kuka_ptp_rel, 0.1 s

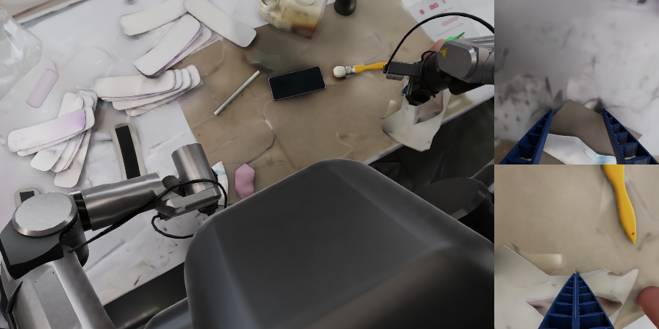R joints -24 -88 64 -69 70 -34 21, 247 -593 41, 11 -5 -99, 75 -65 12, 0. L joints -72 30 -97 -99 -117 -71 78, 249 78 13, -3 16 -99, 99 14 -1, 64. Camera 138 -11 905, 15 -8 -99, -46 -89 0

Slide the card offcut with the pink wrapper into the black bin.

L: PTP_REL {A1 -0.32, A2 -1.47, A3 0.18, A4 1.28, A5 0.08, A6 -0.14, A7 0.39}
L: GRIP(64.0)
